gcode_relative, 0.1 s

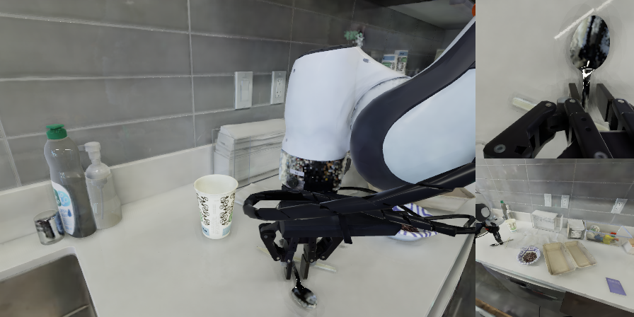R 419 198 16, 0 0 -100, 59 81 0, 25. Camera 230 488 345, 72 -59 -36, -63 -78 2

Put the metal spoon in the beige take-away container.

G91 G1 X0.0 Y0.0 Z0.0 A0.1 B0.0 C0.2 S0.0
